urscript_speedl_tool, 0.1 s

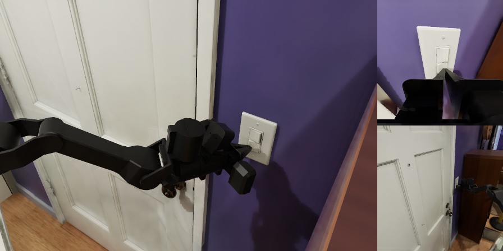R 134 486 525, 85 17 50, 51 -1 -86, 0. Camera 578, 0 62 78, 100 0 0

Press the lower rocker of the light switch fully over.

speedl(in_tool([-0.004, -0.013, 0.013, 0.05, 0.00, 0.00]), a=5)
rq_move(255)
